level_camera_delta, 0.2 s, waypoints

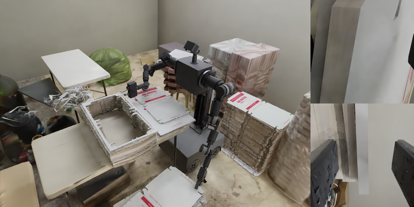R -321 1044 1697, -77 0 -63, -1 -100 1, 40. L 332 1469 957, -43 56 -71, -29 -83 -48, 71. Camera 1198, 0 56 83, 100 0 0

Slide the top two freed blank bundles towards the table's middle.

R505499504501500501499 L502501501500500499460
